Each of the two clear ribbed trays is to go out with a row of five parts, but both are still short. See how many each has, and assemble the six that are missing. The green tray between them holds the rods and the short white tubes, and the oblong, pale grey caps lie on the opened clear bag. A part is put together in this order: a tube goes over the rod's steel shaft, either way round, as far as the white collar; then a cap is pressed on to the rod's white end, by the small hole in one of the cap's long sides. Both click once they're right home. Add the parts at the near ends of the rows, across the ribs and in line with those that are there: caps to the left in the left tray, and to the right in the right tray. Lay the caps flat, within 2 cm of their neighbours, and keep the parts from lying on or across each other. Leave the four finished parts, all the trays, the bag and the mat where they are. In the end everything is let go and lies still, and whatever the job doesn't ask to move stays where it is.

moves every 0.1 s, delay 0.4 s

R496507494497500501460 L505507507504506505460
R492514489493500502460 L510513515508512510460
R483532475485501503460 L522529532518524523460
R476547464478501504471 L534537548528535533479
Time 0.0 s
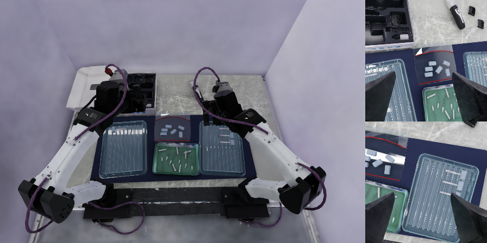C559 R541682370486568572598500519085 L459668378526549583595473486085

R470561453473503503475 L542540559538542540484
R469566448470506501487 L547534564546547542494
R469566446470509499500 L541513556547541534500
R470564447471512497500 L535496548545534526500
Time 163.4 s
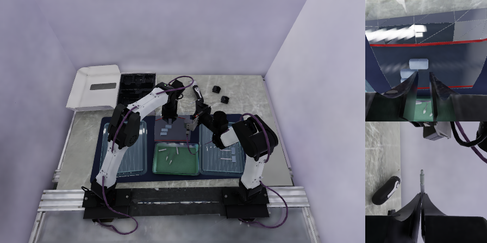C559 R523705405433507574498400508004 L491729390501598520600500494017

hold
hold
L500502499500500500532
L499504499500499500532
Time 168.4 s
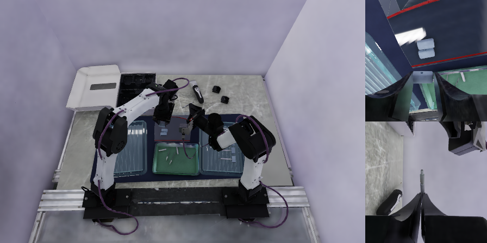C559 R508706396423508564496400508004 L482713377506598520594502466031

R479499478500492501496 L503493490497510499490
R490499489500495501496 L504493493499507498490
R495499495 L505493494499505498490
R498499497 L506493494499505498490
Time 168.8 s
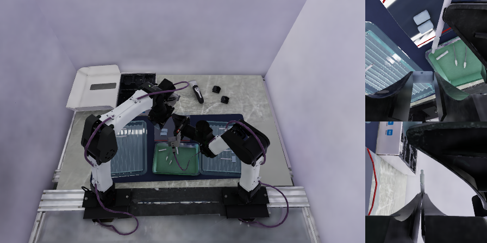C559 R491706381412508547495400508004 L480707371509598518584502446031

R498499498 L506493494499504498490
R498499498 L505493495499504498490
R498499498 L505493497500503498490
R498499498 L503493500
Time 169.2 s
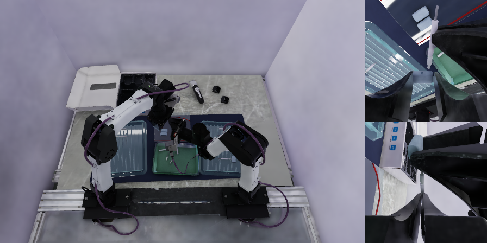C559 R489706379411508544494400507004 L480707370509598517583502444031

R499499499 L502494501
L501496501
L500497501
L500498501
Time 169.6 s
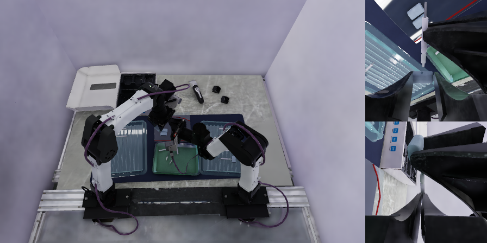C559 R488706379410508543494400507004 L481706369511598515581500441031

L500498501
L500498501
R500502500
R500502500
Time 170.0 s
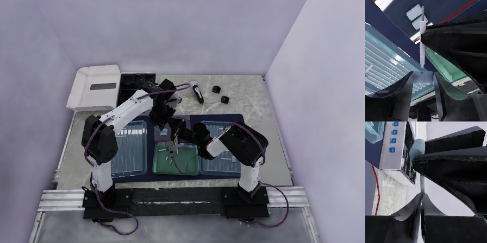C559 R488705378410507543495400507004 L481706369511598515580500441031

R500502500
R500502500
R500502500
R500502500
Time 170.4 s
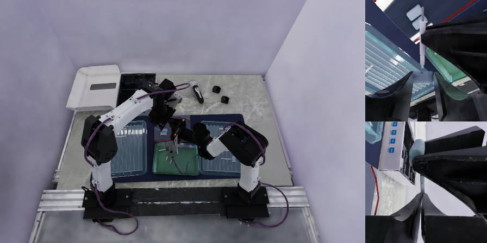C559 R488705378410507543496400507004 L481705369512598515580500441031

R501502501
R501502501
R500502500
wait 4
R499501499
R498501499
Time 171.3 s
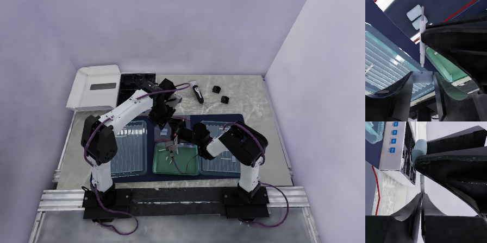C559 R488705378410507543495400507004 L481705369512598515580500441031

R496501497500499500496
R493500494500498500496
R492499493
R492498492501498500496
R492498492501497500496
R492498491
R489499487500496500496
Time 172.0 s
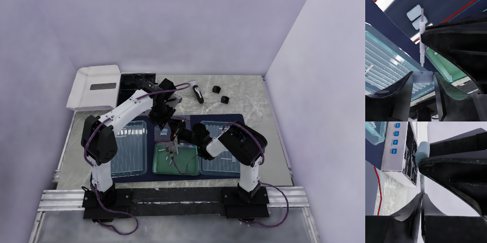C559 R487706377409508542495400508004 L481705369512598515580500441031

R486499483500495500496
R487499484500495500496
R488499486500495500497 L503500503
R495499494500497500497 L503500504
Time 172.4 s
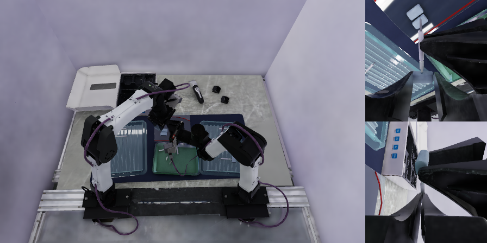C559 R486706376409508541495400507004 L481705369511598515580500441031

R501499501500499500497 L504500505
L504500504
L504500504
R498499497 L502500503
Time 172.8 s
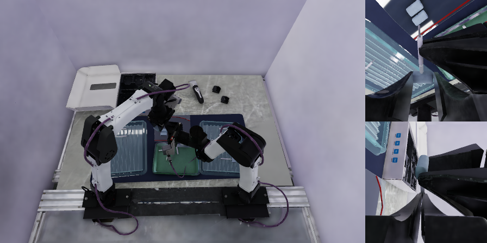C559 R484706374409508540495400507004 L480705368510599513580500441031

R497500496
R497499496
R497500496
R497500496
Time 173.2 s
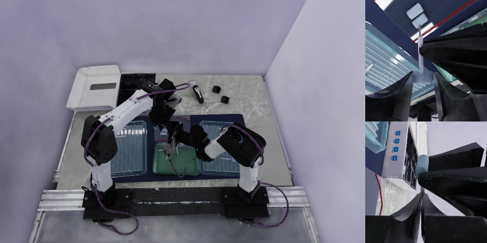C559 R485706375409508541495400507004 L481705369511598515580500441031

R497499496
R497499497
R497500497
R497499497
R497500497
R498500497
R498500497
R498500497
R498500497
R498500497
R498500497
R499500497
R499500498
R499500498
R499500498
R505500506500499500517 L498500497
R510500513500499500517 L496500494
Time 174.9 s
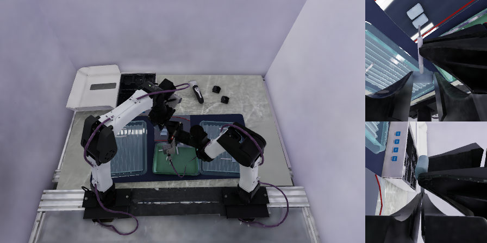C559 R485706375409508540495400507004 L481705369511598515580500441031

R514500513500500500514 L496499494
R520498516501504501500 L495500492
R528499517498509499500 L491503488496500503490
R536501516494511497500 L487505482494500504490
R534501516494512497500 L474509476494504505490
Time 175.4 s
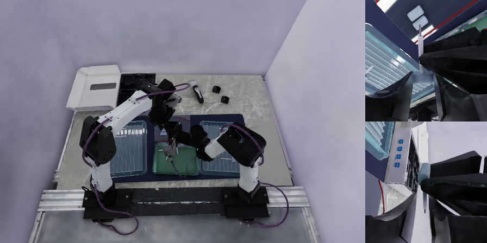C559 R483706372405508531494401508020 L481704369514597519580500440031

R531504516495513497500 L462511471493508506490
R528517518481517491500 L443520472492517508490
R531529519466520484500 L430526477492525509490
R532532521452526478500 L421534482491532509490
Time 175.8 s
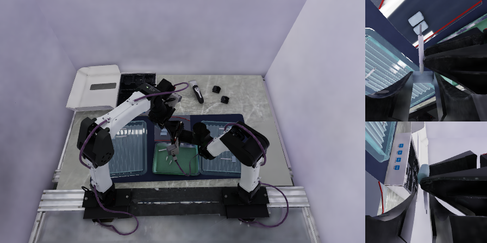C559 R486703372404508528494401509020 L481705369515597521580500440031

R531529524446531474500 L419538483491538508490
R533541524441537467500 L422539484491542505490
R540560518436539460500 L424539483492545502490
R546572510435542453500 L429537483493545500490
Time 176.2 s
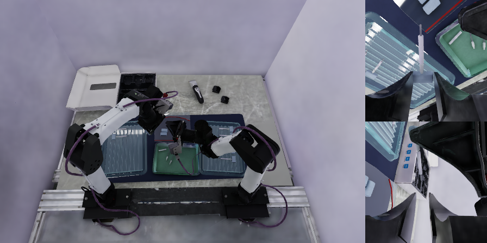C559 R488704371406521527487405529020 L463711364513598518571504429031

R549576505436543449500 L434535483494545497490
R553574500440544445500 L451528484494538496490
R558566495445543443500 L466522484494532495490
R560553491458537448500 L488515483493524495490
